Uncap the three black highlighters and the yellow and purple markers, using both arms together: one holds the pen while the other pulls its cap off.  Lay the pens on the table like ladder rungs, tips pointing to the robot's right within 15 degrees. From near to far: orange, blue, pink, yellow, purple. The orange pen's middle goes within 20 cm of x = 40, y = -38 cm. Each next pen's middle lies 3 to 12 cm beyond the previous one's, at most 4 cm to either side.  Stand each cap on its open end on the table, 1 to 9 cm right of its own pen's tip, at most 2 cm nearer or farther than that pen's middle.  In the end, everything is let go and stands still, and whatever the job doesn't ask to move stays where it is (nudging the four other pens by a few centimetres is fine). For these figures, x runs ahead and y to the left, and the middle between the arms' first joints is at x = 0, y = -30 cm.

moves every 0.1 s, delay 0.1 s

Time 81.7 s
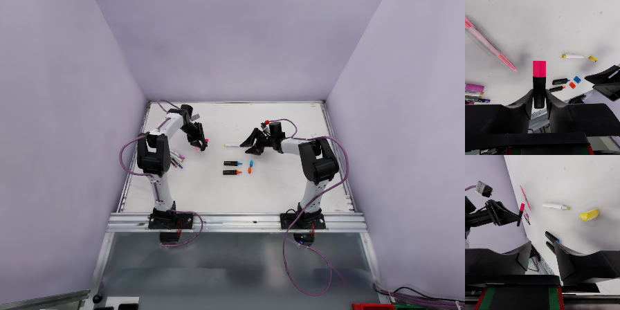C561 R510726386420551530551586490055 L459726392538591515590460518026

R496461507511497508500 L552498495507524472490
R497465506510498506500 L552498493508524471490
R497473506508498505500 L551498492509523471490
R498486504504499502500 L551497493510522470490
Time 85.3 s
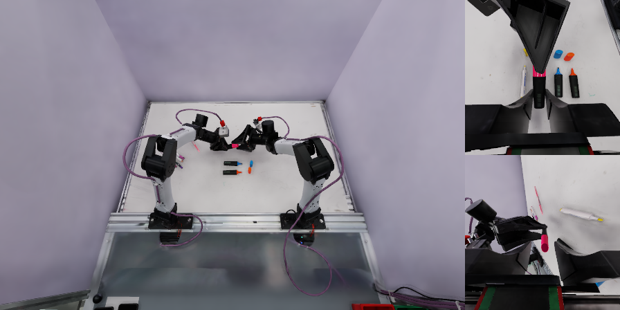C561 R499720389415542533544590499055 L491724388588547500502496400026

L499502500
L499502500
L499502500
L499502500
L499502500
L499502500
L499502500
L499502500
L499502500
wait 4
R501500500500500500460
R501501499500500500460
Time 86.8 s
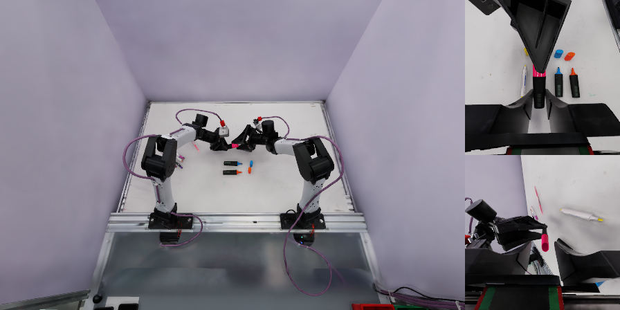C561 R499720389415542533544590499050 L491724388588547500502496400026

R501500499500500500460
R499497499501500501482
R499496499501499502485
R499496499501499501486
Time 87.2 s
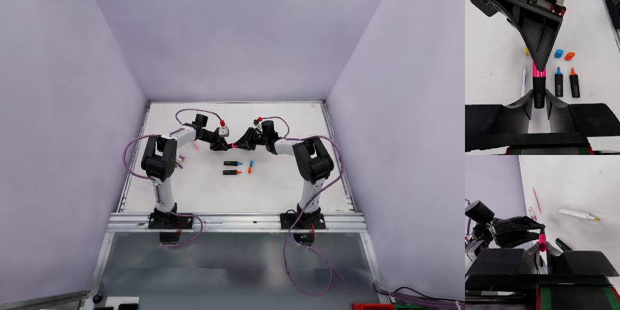C561 R500721389416543533545589498015 L491724388588547500502496400026

R499496499501499501486
R508489501503502500490
R517481503505504499490
R527472505508507497490
R536463506510509496490
R537462508511509496490 L497504501
R540458512512510496490 L492507501499497504490
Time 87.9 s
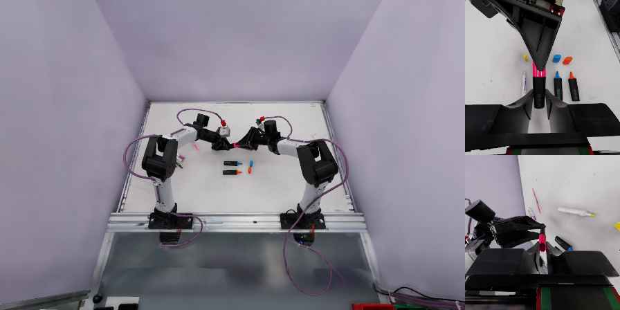C561 R503718388419546536548587498015 L495722388591542498498499400026

R544454515514511496490 L485513501497495506490
R545454516514512496490 L481517501496494508490
R551451519515513496490 L476523501494493510490
R556449523515514496490 L471530501492491513490
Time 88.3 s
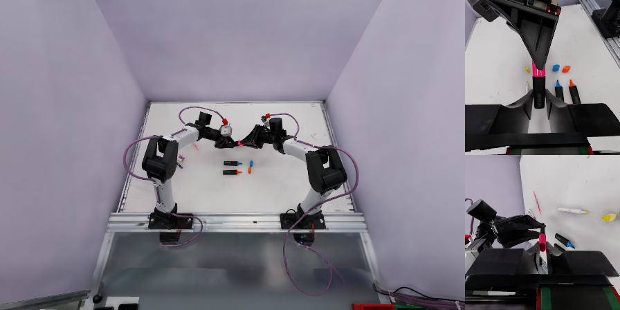C561 R510711388422547542552586500015 L499717388593537497495505400026

R549454520513511497490 L476528497491493510490
R532473508506504496490 L493512495496499504490
R517493501500501496490 L504498497
R509503497497500496490 L508492500503503497490
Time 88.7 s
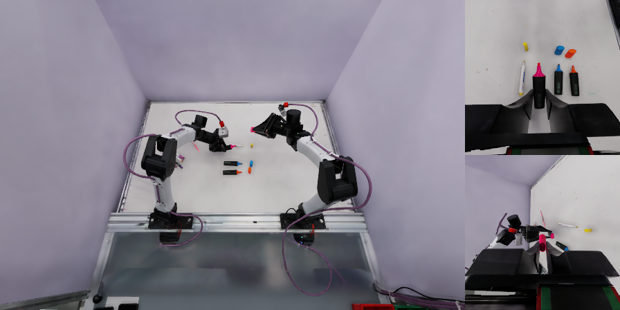C561 R523696395427539557552585507015 L489727388587549501505493400026

R507504497498500497490 L511498502504503503490
R506502498 L514504502503502510490
R506500499 L516511503503502517490
R506500499 L515515505502501521490
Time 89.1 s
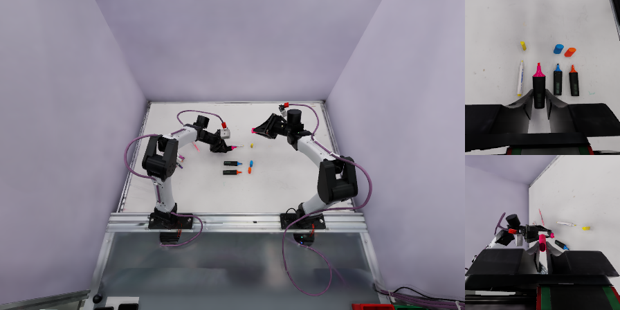C561 R524697394428541555553585506015 L491728387584554499503494400026

R505499499 L510518506502500523490
R503498500 L506520505502499525490
R501496500 L505522505502498524490
R501496500 L505523505502498524490
